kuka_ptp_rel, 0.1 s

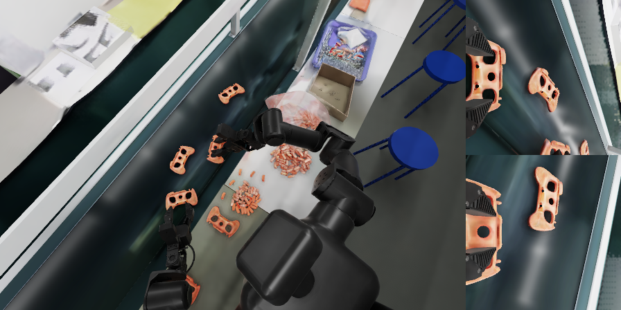R joints -9 -49 8 -125 -67 67 -14, 479 -214 70, 57 31 -76, 48 -88 0, 43. L joints 10 39 -9 -144 44 59 9, 404 92 85, 67 -46 -59, -56 -83 0, 59. Camera 164 23 1018, 22 -26 -94, -75 -66 0

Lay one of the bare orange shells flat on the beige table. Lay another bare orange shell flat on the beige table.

R: GRIP(28.0)
L: PTP_REL {A1 -2.14, A2 -0.92, A3 -2.40, A4 2.37, A5 -1.39, A6 -0.62, A7 -0.26}
L: GRIP(59.9)
